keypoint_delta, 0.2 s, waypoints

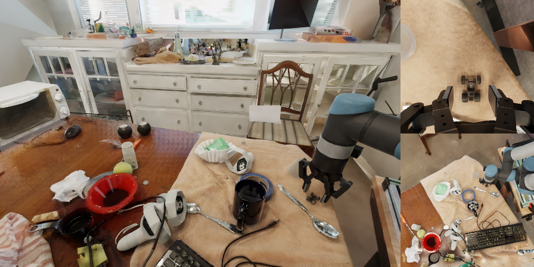R 346 460 409, 1 100 -1, 60 -1 -80, 44. Camera 502, 0 52 85, 100 1 0

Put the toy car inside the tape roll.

R500504500497500503503499497
